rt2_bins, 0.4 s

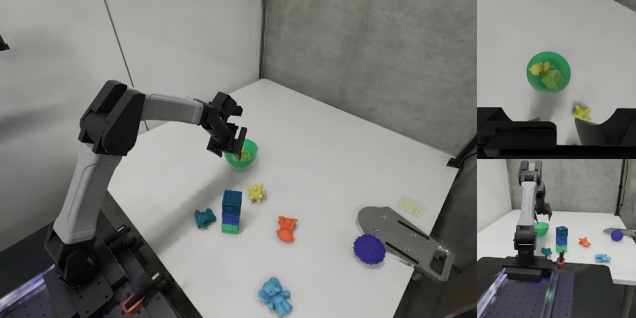R 525 45 157, 53 6 -84, 35 -93 16, 74. Camera 108 -412 731, 52 51 -69, 70 -71 0

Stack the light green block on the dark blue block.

0 150 147 114 126 124 117 1
